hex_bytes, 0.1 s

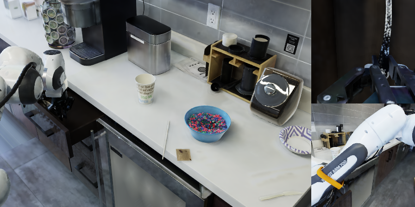R -436 1010 1287, -3 100 1, 72 2 70, 20. Camera 884, 0 59 81, 100 0 0

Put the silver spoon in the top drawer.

800800800800800800FFD
